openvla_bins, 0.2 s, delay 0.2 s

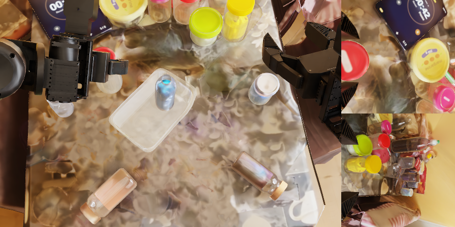R 209 -145 614, -26 -69 68, 96 -27 9, 74. L -144 -110 734, 7 -18 98, 99 14 -5, 69. Camera 746, 0 -34 -94

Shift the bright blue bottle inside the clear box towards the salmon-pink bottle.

127 148 147 103 133 120 199 135 127 105 133 136 146 184
